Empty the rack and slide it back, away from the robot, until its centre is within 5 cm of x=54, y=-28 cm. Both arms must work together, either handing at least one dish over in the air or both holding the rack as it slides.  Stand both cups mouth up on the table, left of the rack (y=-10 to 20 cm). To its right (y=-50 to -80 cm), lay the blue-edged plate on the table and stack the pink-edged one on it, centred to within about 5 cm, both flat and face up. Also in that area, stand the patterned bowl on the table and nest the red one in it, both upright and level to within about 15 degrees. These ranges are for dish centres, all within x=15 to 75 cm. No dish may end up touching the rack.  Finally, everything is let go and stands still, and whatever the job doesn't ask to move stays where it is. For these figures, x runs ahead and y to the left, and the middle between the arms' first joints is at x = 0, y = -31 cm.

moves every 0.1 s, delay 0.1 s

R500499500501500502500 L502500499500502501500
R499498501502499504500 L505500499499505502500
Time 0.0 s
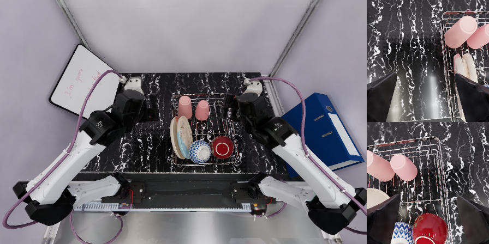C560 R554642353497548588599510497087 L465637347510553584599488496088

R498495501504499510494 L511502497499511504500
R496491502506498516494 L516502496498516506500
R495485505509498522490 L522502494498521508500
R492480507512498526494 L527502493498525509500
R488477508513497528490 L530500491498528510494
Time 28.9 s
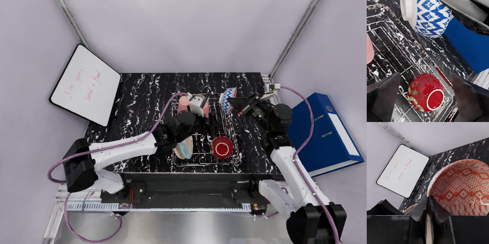C560 R550635359444497583559568543004 L535650340572525565568458440077

R518525490496499480497 L509528482498487514500
R519526488495499479497 L510530476497487515500
R520527486495498478497 L507530476498485515500
R519524487495498480497 L506526479499486513500
R520526485495498479497 L506529475500486513500
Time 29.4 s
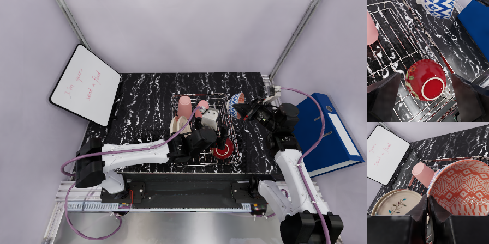C560 R557642357445512583573554541004 L540658330558538572581472449077

R519528484494497479497 L503532475501485514500
R517526484494497481497 L502529479501485512500
R520527482494497479497 L503531475503486513500
R521528480494496478497 L500533475504485513500
R517524481495496482497 L498526482504487511500
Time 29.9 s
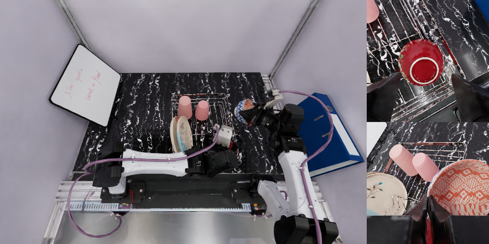C560 R565650353450527582584537539004 L545668319543545578590486459077

R519526479494495480497 L496524485504489509500
R520529477493494479497 L492520490504490508500
R525532475491493476497 L493512496504492505500
R527535473490493474497 L495509498503494504500
R527537471489492473497 L495507499502496503500
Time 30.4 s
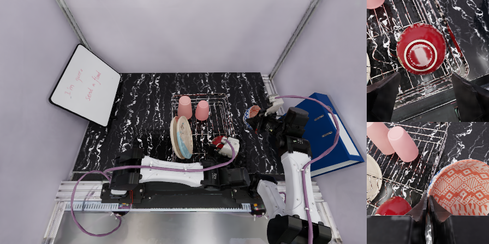C560 R574658348457542580590517540004 L546674313531546583594496467077

R527539469488491473497 L496504501502496502500
R529540468487491473497 L498504501502497501500
R530541467486490473497 L498505501502498501500
R529542466485490474497 L498506500
R528545464483489475497 L499504499
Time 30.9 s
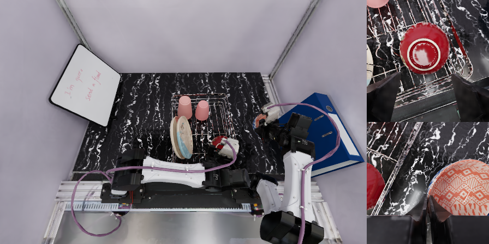C560 R585669340468560573588490546004 L545675313529546584595497469077

R519538469484491482497 L499503499
R515543467483491485497 L499503500
R513548464481491487497 L499502500
R510544467483493490497 L499502500
R506548468483494492497 L499502500
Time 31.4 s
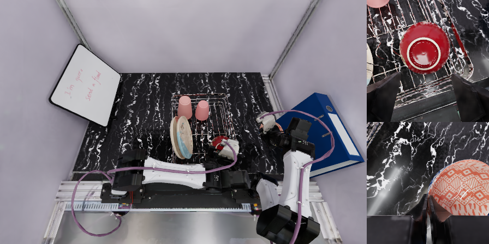C560 R594679334479573565579474555004 L545675313528545585595498470077

R503551471485494494497 L499502500
R500543475488495497497 L499502500
R500537482491496498497 L499502500
R502529491495498499497 L499502500
R502526495497499499497 L499502500
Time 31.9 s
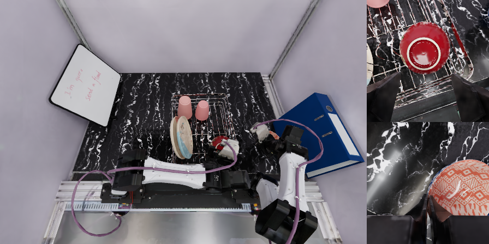C560 R595692328481581556574474562004 L545675313528545585595498470077

R501525494497499500497 L499502500
R500518493497499500497
R500513493497499500497
R499511492496500501497
R498512490495500502497
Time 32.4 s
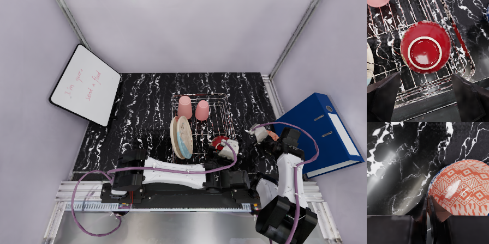C560 R596695330483580558573470562004 L544676313528545585595498470077

R497513488494500502524
R497513487494500502524
R496512487494500503520
R495512487493500503500
R495509489494500503500
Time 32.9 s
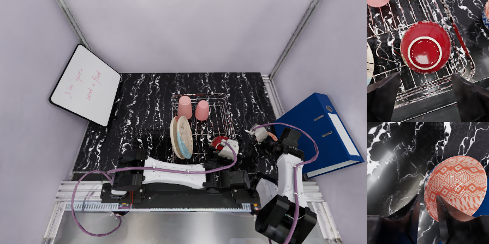C560 R597696330484579559572469562026 L544676313528545585595498470077

R494507491495500503500
R495505492496500502500
R497498494497500502500
R499490496
R500478497
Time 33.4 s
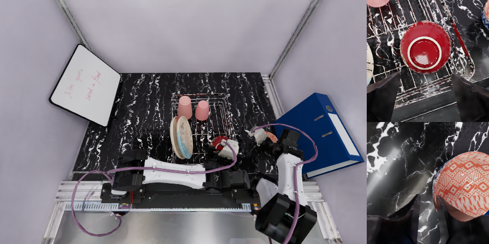C560 R596699327482582554573475563026 L545676313528545585595498470077

R502469499
R502465501
R501470501
R500475500
R500478500
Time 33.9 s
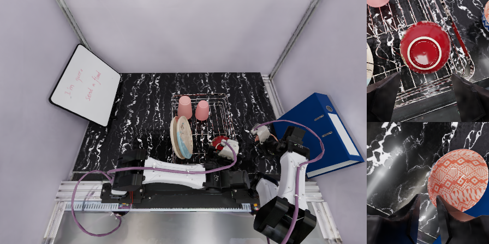C560 R596691326482583553573476563026 L545676313528545585595498470077

R501478502503500499500
R501478504504500499500
R501478504504500499500
R501478504504500499500
R502481505504500499500
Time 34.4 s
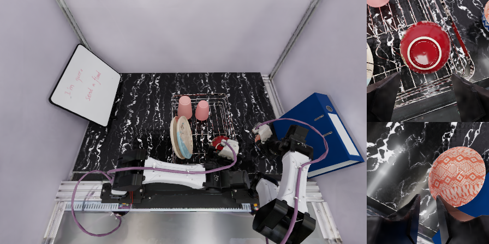C560 R596688325482584552574477564026 L545676313528545585595498470077

R502483505504500499500
R502484505504500499500
R502485505504499499500
R502485506505499499500
R502487506505499499500
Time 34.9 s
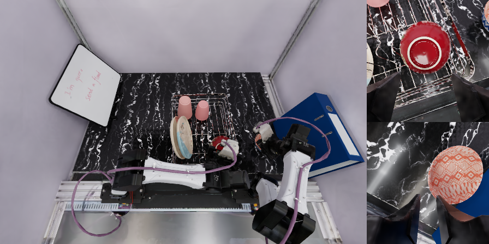C560 R596686324482584551574477564026 L545676313528545585595498470077

R501487507505499499500
R501487507505499499500
R500487507505500500500
R500488507504500500500
R499492505503500500500
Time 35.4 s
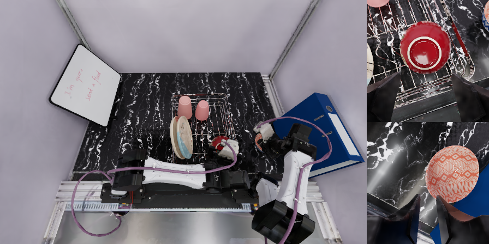C560 R597684325483583553573475563026 L545676313528545585595498470077

R499497503
hold
hold
hold
L499500504
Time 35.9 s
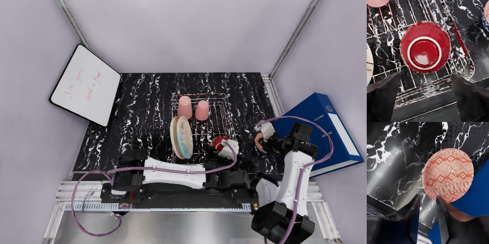C560 R597682326482582554573474563026 L545676313528545585595498470077

L499500508500499500500
L500501513499499499500
L502501519
L504503523499499497500
L506503523
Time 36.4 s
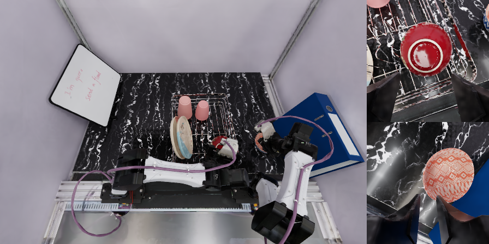C560 R597682326482582554574474562026 L545677315527545585595498470077

L508503518499501497500
L509503514499502498500
L508505512
L507506511
L507506509
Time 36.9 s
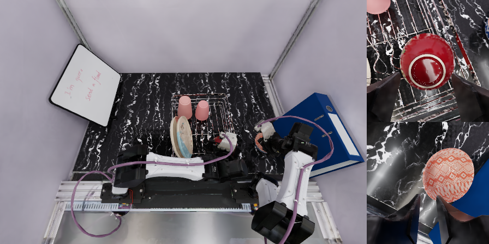C560 R597682326482582555574474562026 L546677321528545585595495471077

L506507507
L505508505
L504506504
L503505504
L503504505
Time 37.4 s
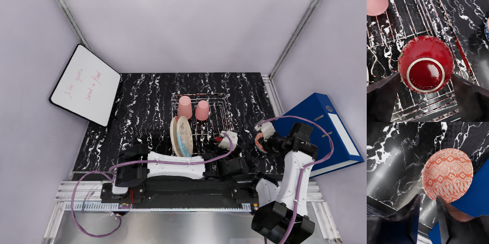C560 R597682326483582555574474562026 L547678322529545585595495470077

L503504505
L503504504
L502502502499501500460
L502499500499501499460
L502497499500501498460
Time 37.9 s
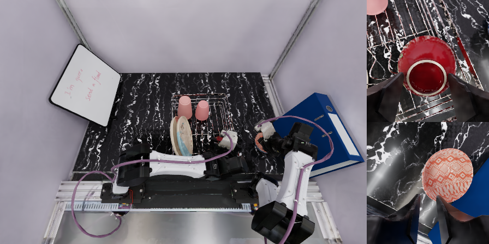C560 R597682326483582555574474562026 L547680323529546584595496470063

L501497500500500498460
L501497500500500498460
L501497500500500498460
L501497500
L501497500
L501496499
L501496499
L501492498
L501489498
L500482498
L499476498500500497490
L498465498
L497455497
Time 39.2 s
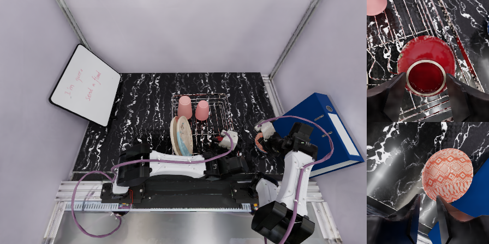C560 R597682326483582555574474562026 L547680323529546584595497469060

R496497502500500503500 L493442500500500496490
R493493504499500505500 L489432504501499495490
R483483511498501511500 L485427514500501488490
R483482511499501511500 L487431515502499488490
R476472516499502515500 L485424522503500482490
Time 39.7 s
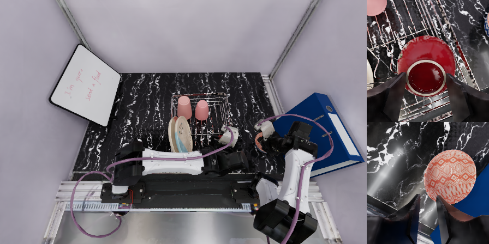C560 R595682327480582553575478563026 L545673323531552580594496466060

R471469516498504518500 L485429527505500478490
R465464519496504522500 L483442530503503478490
R466467518496504521500 L485459527502504482490
R466468516495506522506 L489464525502505482490
R464467515494506523506 L493464522503507480490
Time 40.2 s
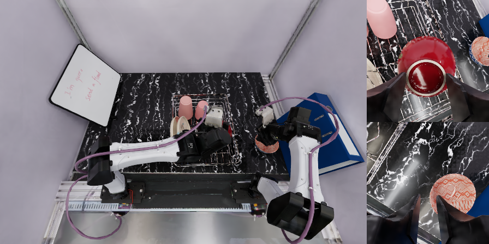C560 R587673335466579551579494561026 L537656334540544580591477466060

R465467513494505522505 L495464518503507480490
R465464515494505522500 L494458521504507478490
R463464515494505522500 L494453522505507475490
R465465513494505521500 L495455519505507476490
R464463514494505522505 L493454519506507476490
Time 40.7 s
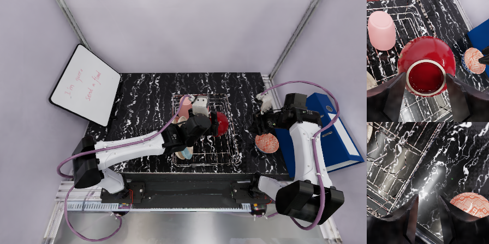C560 R576664342451574547581517557031 L531652343551537578585462463060

R465462515493505522505 L494452519507508475490
R467463514494504521500 L496453516507508476490
R466462515494504521500 L493452518507508475490
R465461515494504522500 L492448518508508473490
R468461516495503520500 L493449515508508474490
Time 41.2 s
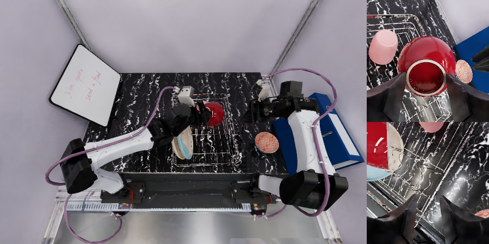C560 R565654348439566544578539549036 L524647352559526576575448459060

R468458519495503520500 L490446515509508472490
R468457520495503521500 L488442515510509470490
R470459518496502519500 L490443512510509472490
R470457518496502520505 L486441513510510471490
R469455518496501520505 L485438513511511470490
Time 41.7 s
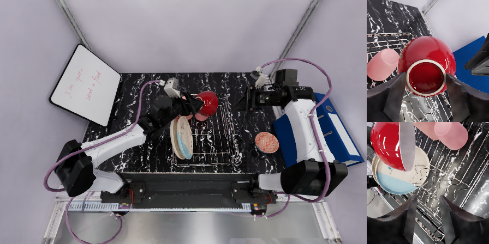C560 R555644354428556541570559540036 L516642362565511575562435456060

R472457517497501518500 L487441509511511472490
R471455518496500519500 L484443510511511472490
R471454518495500520500 L485447509511512473490
R472454517495500519500 L486454508510512475490
R472453518495500519500 L486461508508511478490
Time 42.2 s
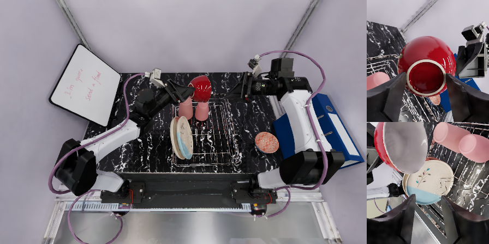C560 R546633362420545539558575532040 L507630370569488571540425448060

R471450517495500519500 L487464505508511480490
R473451517496499519500 L489464502508511481490
R473450518495499519500 L492468500508509484490
R475451516495498518500 L496471497507507488490
R476453515495498517500 L499473495507506490490
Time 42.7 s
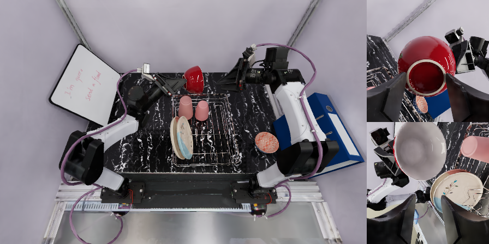C560 R537622369413532537542588522040 L501625376570474566523421444059

R481460510498498513500 L499476495506505492490
R484464507499498511500 L499479497505503493490
R487467505500499510500 L499482499504502495490
R488468505501499509500 L500483498504502495490
R489472504501498508500 L500483499504501496490
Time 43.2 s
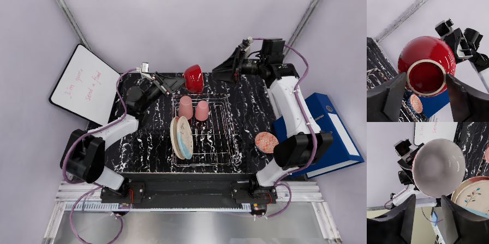C560 R531613374409523535529595514040 L501623375572470562518421441059

R490474503502498507500 L500483499504501496490
R491476503502498506500 L500484500504501496490
R492478501503498505500 L500486500504500497490
R492477501503498504500 L500488500503500498490
R492477501504498504500 L500490500503500499490
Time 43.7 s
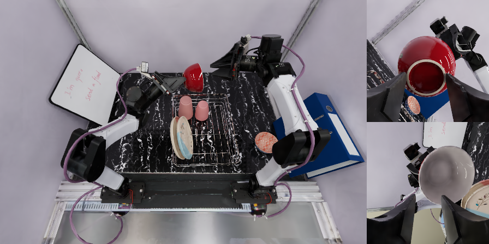C560 R529610376408519534523597509040 L501621374572467561515422440059

R493478500504499504500 L499493500
R495482499504499503500 L500497500
R496484498505499502500
R496486497505499501500 L500502500
R496486497505499501500 L500502500
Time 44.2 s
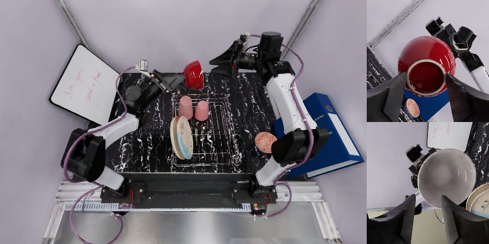C560 R528608377407516534520598508040 L501618374572464560514423438059

R496487497505499501500 L500502500
R497487497505499501500 L500502500
R499490498504499501500 L500502500
R500494499 L500502500
R500497499 L500502500
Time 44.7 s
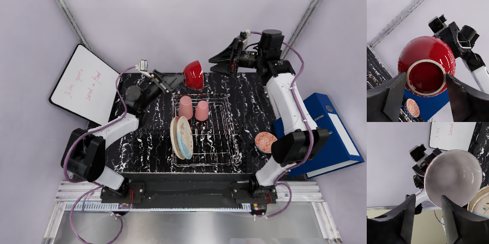C560 R527605377407514534519597512040 L501618374572464560514423438059

L500502500
L500502501
hold
hold
hold
